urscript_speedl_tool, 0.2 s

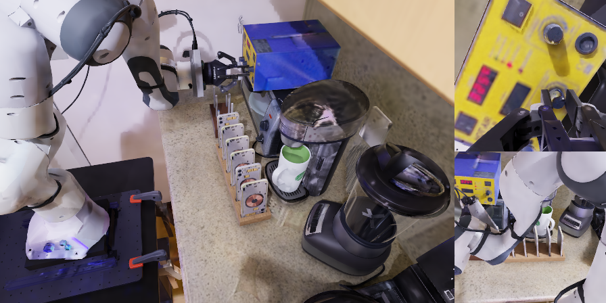R 58 501 802, 99 0 15, 7 88 -46, 19. Camera 749, 0 75 66, 100 0 0

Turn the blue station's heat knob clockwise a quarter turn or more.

speedl(in_tool([0.000, 0.000, 0.000, 0.00, 0.00, 0.00]), a=5)
rq_move(77)
